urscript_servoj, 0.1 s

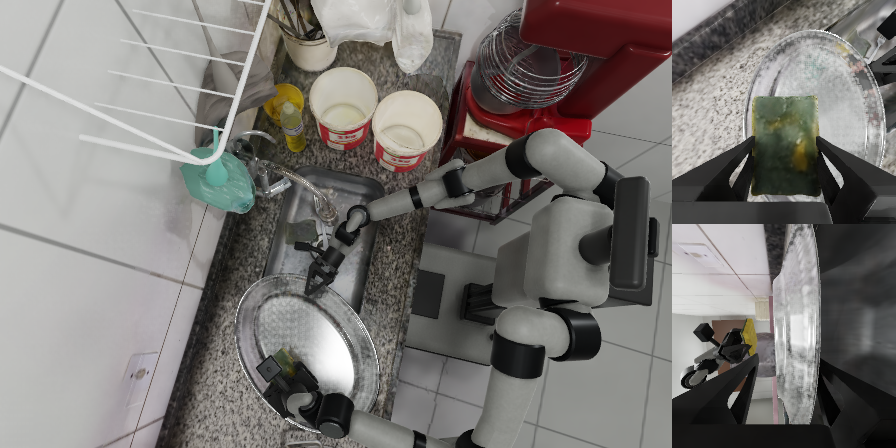R joints -17 0 -31 -62 89 39 -17, 509 160 22, 36 93 -8, -3 -8 -100, 64. L joints -16 66 -2 -108 25 55 -50, 512 373 118, 41 -29 -86, -59 -81 -2, 64. Camera 401 246 1197, 7 -24 -97, -97 -22 -1
servoj([-0.2942, 0.0059, -0.5332, -1.0811, 1.5575, 0.6831, -0.2948]) # right
rq_move(75) # right
servoj([-0.2839, 1.1500, -0.0339, -1.8900, 0.4366, 0.9548, -0.8787]) # left
rq_move(74) # left

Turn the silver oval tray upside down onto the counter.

servoj([-0.2747, 0.1006, -0.5271, -1.1604, 1.6031, 0.7137, -0.2763]) # right
rq_move(71) # right
servoj([-0.2258, 1.1096, -0.0422, -1.8917, 0.4296, 0.9450, -0.8242]) # left
rq_move(84) # left
